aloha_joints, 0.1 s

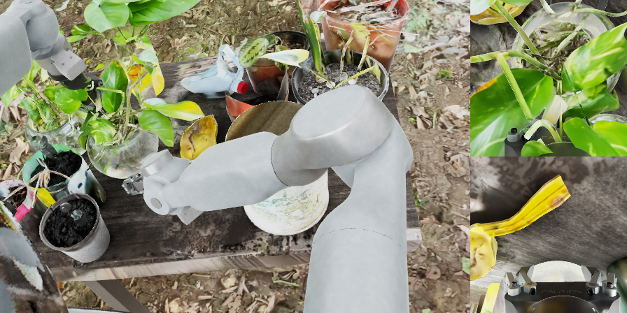R joints -159 -86 91 79 -76 4 -29, 557 226 24, 54 55 -64, -72 70 0, 76. L joints 146 67 -72 -30 -33 -37 63, 666 330 68, 2 -10 -100, -80 59 -7, 0. Camera -4 -198 867, 57 20 -80, 11 -98 -17
[2.540, 1.167, -1.263, -0.524, -0.577, -0.648, 1.102, 0.00, -2.771, -1.502, 1.582, 1.376, -1.320, 0.064, -0.507, 0.75]

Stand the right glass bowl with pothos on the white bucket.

[2.540, 1.155, -1.311, -0.571, -0.547, -0.643, 1.107, 0.00, -2.759, -1.506, 1.600, 1.361, -1.328, 0.043, -0.500, 0.75]
